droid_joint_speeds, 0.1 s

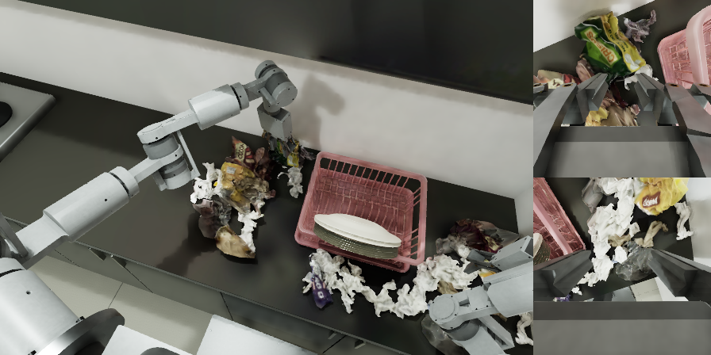R joints 144 -97 -43 -116 -52 142 -34, 404 -432 187, 6 3 -100, -38 -92 -5, 74. L joints 10 89 -38 -30 -57 83 -23, 672 171 134, 15 -9 -99, -33 -94 3, 40. Camera 15 -10 981, 53 18 -83, 33 -94 0

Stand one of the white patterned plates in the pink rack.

[0.10, -0.05, -0.22, -0.02, 0.30, 0.29, -0.70, 0.00, 0.47, -0.50, -0.19, -1.91, 0.07, 0.28, 0.03, 0.53]
